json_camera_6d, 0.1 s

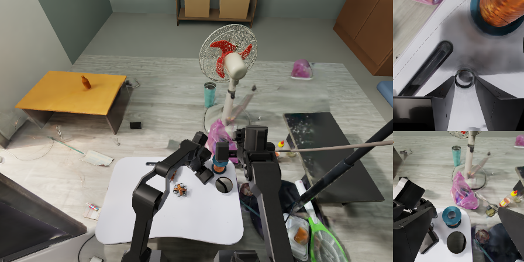R 153 54 717, -3 -20 98, 100 0 3, 86. L 7 189 950, 16 51 84, 65 59 -48, 22. Camera 878, 1 -63 -77
{"right": {"position": [0.153, 0.054, 0.717], "rotation": [0.010, -0.979, -0.204, 1.000, 0.004, 0.029], "gripper": 0.086}, "left": {"position": [0.007, 0.189, 0.950], "rotation": [0.747, -0.622, 0.236, 0.645, 0.592, -0.483], "gripper": 0.022}}

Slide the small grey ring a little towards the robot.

{"right": {"position": [0.153, 0.054, 0.717], "rotation": [0.010, -0.979, -0.205, 1.000, 0.004, 0.029], "gripper": 0.086}, "left": {"position": [0.008, 0.193, 0.950], "rotation": [0.744, -0.626, 0.235, 0.649, 0.591, -0.479], "gripper": 0.000}}
